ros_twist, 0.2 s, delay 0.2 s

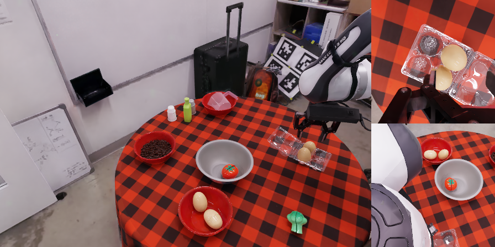R 489 -238 118, -1 2 -100, 84 55 1, 63. Camera 292 494 718, 59 -51 -62, -68 -73 -5

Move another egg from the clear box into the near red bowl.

twist: {linear: {x: -0.009, y: -0.031, z: -0.013}, angular: {x: 0.00, y: 0.01, z: -0.06}}
gripper: {position: 0.063}
